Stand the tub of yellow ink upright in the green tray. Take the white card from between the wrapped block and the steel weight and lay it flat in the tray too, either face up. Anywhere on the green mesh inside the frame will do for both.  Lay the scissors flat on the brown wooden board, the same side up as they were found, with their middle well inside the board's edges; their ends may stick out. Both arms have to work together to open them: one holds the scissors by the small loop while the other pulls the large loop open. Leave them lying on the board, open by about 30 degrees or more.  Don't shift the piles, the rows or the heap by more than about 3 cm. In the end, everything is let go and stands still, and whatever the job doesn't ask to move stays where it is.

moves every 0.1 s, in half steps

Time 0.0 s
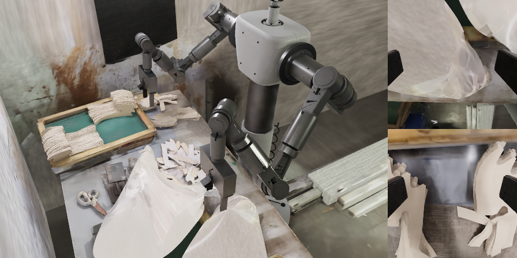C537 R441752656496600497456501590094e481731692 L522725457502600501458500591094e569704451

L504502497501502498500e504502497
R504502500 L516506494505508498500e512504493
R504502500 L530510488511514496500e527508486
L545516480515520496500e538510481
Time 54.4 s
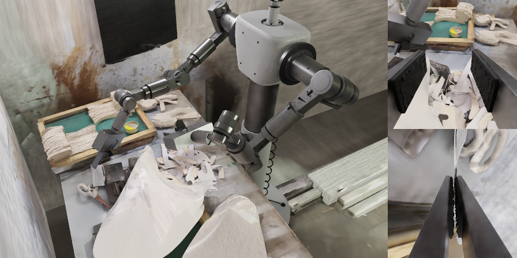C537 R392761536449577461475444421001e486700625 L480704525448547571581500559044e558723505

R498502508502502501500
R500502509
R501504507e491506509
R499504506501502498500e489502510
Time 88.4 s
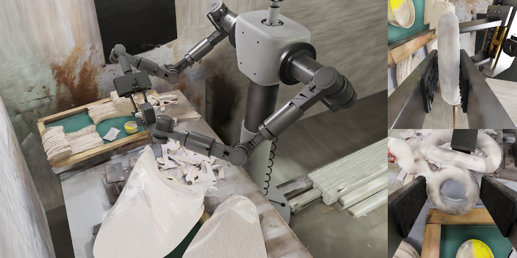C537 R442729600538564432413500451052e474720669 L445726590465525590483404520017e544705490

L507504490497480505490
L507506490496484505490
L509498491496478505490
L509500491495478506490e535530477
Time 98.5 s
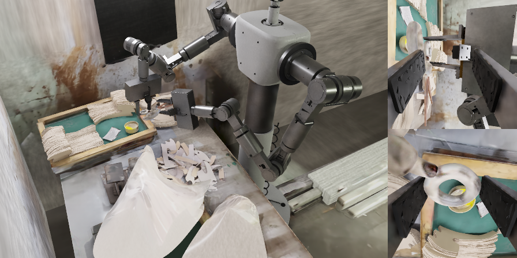C537 R442733600492600501421494439052e468706650 L464706577419524554484403520047e581741510

L501490498
hold
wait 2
R496500503e501502503
R484500510496500503490e503508508
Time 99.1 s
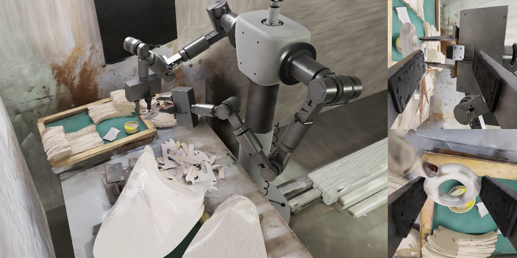C537 R441732600492600500422494438052e468707651 L465705577419524554484403520047e580740510

R469498523493500505490e504514515
R454500540494500508490e505520522
R443500559493502510490e507524528
R434500577493504510490e510528534
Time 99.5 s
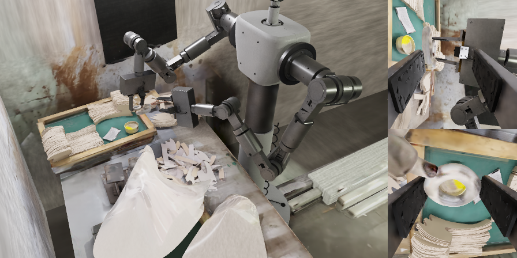C537 R431732610485599495423485438052e470711656 L465705577419524554484403520047e580740510

R427502600497506512490e510530538
R427504624499510515490e512534544
R434508646502514514490e515534547
R444512666508516511490e516532550
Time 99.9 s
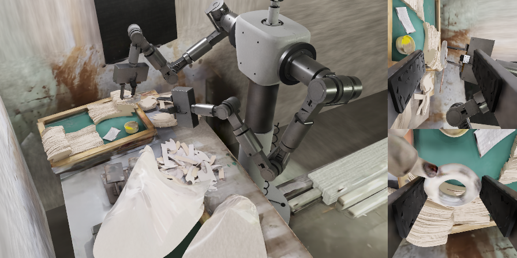C537 R416732638475597497421477443052e472718665 L465705577419524554484403520047e580740510

R459516682512518508490e516532550
R477516686513518506490e518530551
R494516686515518505490e519528549
R509514675516518503490e518524546
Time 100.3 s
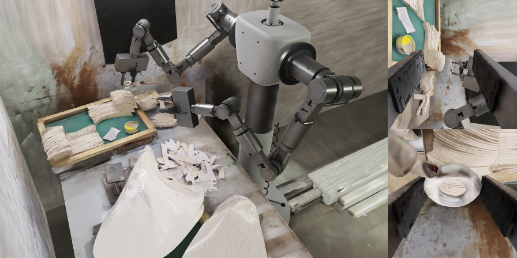C537 R411735678470595511415479451052e476724675 L465705577419524554484403520047e580740510

R522514657514518498490e514518540
R527510628512516497490e511514532
R524506592510512498490e508510524
R516504554505506498490e504506515
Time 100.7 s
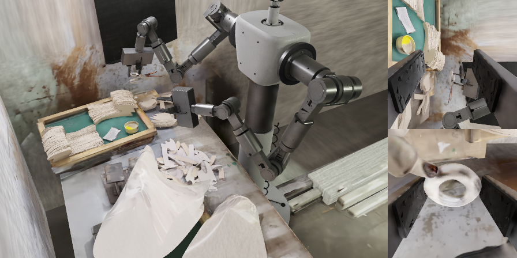C537 R416737703474594521411484458052e478727681 L465705577419524554484403520047e580740510

R506502520e502502505
R501500503
hold
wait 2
R497518505501500498490e508506502
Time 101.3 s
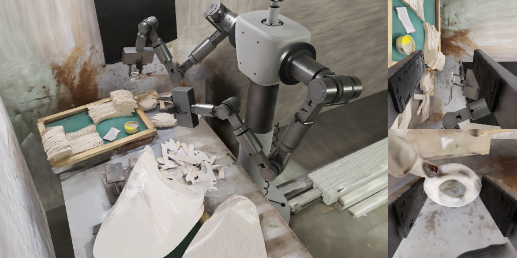C537 R416738705474594522410485459052e480728682 L465705577419524554484403520047e580740510

R491562518503500493490e529522505
R492610530505500489490e551538509
R498636532505500489490e565544512
R507632528505500489490e564538511
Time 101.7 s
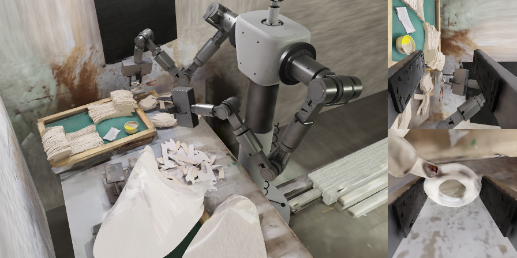C537 R415761711480595526409493458052e489734684 L465705577419524554484403520047e580740510

R510594516503500493490e543524507
R508538506e519510502
R502506501
hold
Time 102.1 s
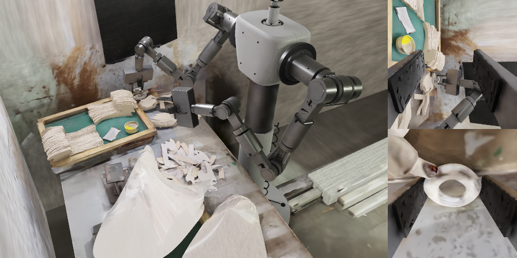C537 R416769712483595527409495458052e494737685 L465705577419524554484403520047e580740510

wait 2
R500502500
R500504500
R500504500
R500506500
R500506500
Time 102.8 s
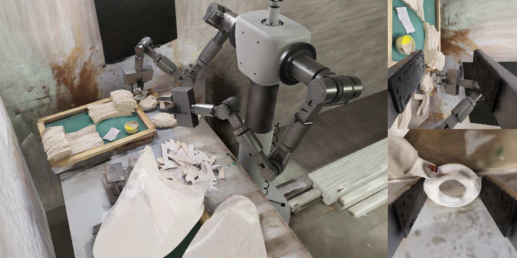C537 R416770712483595527409495458052e494737685 L465705577419524554484403520047e580740510

R500504500
R500504500
hold
R500504500
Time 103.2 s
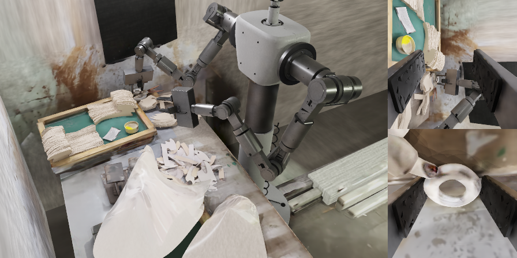C537 R416771712483595527409495458052e494737685 L465705577419524554484403520047e580740510

R500506500
R500506500
R500504500
R501504498
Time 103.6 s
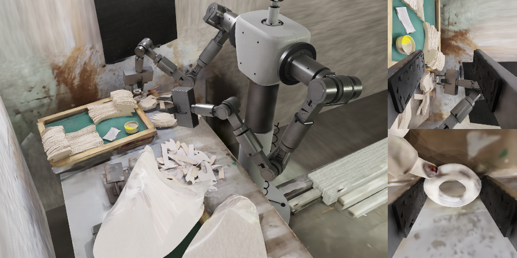C537 R416772713483595527409495458052e495738685 L465705577419524554484403520047e580740510

R500506500
R500506500
hold
R500504500
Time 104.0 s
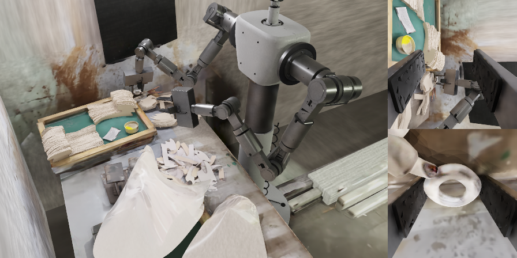C537 R416773713483595527409495458052e495738685 L465705577419524554484403520047e580740510

R500506500
R500504500
R500504500
R501506498
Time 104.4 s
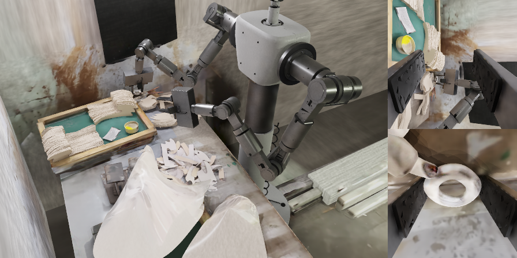C537 R416773713482595527409495458052e496738685 L465705577419524554484403520047e580740510

R501506498
R500500500
R500500500
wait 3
R500498500
R500498500500500500516
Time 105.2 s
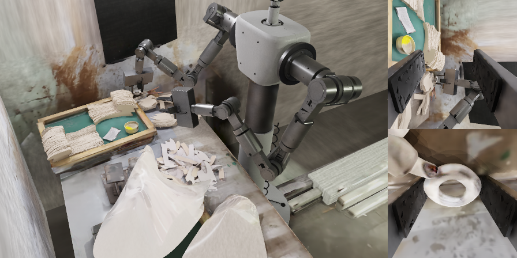C537 R416773712482595527409494458055e496738685 L465705577419524554484403520047e580740510

R500500500500500500516
R500500500500500500510
hold
hold
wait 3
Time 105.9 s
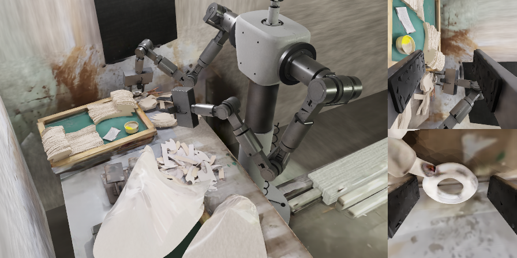C537 R415773712481595527409494458068e495737684 L465705577419524554484403520047e580740510

R503454490
R506406483
R497392479496500509500
R491392478492500516500
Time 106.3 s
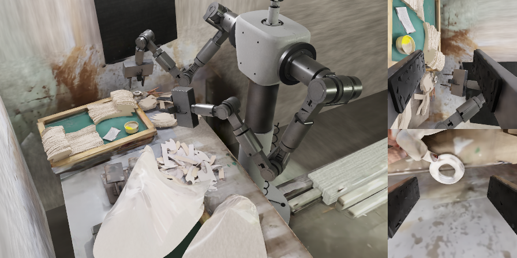C537 R416756708479595524409490459068e488734683 L465705577419524554484403520047e580740510

R492392476492500516500
R489394477492500516500
R494438486496500509500
R497484496
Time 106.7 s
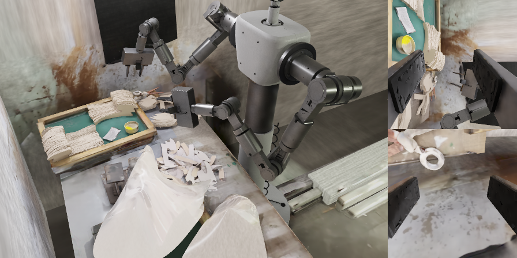C537 R415739705470593520411480459068e480728681 L465705577419524554484403520047e580740510

hold
hold
hold
hold
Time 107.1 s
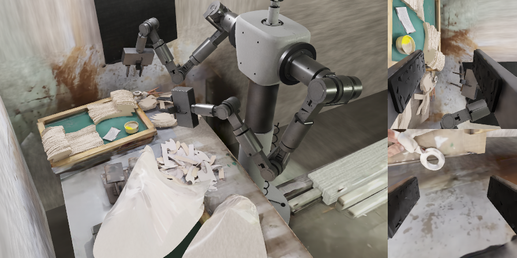C537 R415739705470593520411480459068e480728681 L465705577419524554484403520047e580740510

hold
hold
hold
hold
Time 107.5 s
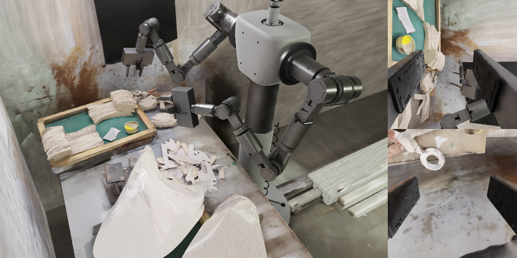C537 R415739705470593520411480459068e480728681 L465705577419524554484403520047e580740510

hold
hold
hold
hold
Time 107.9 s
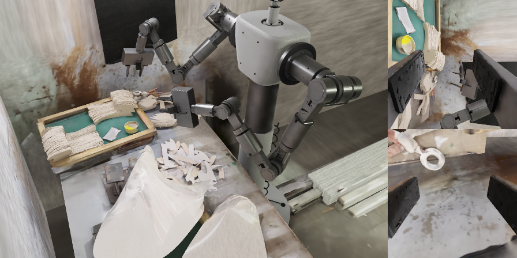C537 R415739705470593520411480459068e480728681 L465705577419524554484403520047e580740510

done
